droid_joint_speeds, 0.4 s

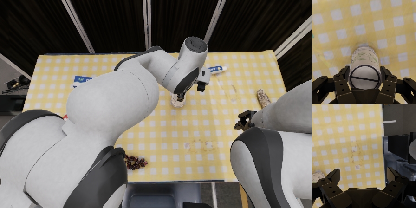R joints -1 -40 -1 -153 0 112 44, 325 -257 309, -4 1 -100, -100 0 4, 85. L joints -22 35 -10 -97 8 131 17, 577 -100 111, -1 1 -100, -99 14 1, 56. Camera 220 -5 853, 37 2 -93, 7 -100 0

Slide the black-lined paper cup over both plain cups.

[0.00, 0.00, 0.00, 0.00, 0.00, 0.00, 0.00, 0.00, -0.01, 0.05, 0.01, -0.01, 0.01, 0.05, -0.01, 0.34]
